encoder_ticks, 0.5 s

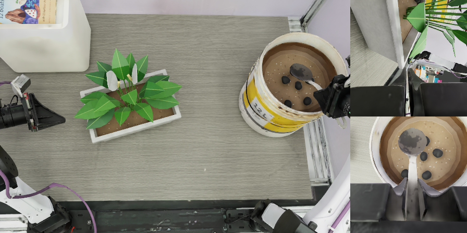R joints -35 78 97 -66 -40 -29, 303 -399 338, 80 23 -56, 23 -97 -7, 15. L joints 31 110 73 -81 71 33, 294 300 152, 35 -89 -29, 4 -30 95, 0. Camera 3 0 1054, 31 -4 -95, -1 -100 4
1648,2933,3148,1299,1591,1714,15,2396,3300,2884,1130,2853,2424,0

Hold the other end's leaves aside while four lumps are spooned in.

1640,2934,3143,1361,1603,1733,0,2396,3300,2884,1130,2853,2424,0
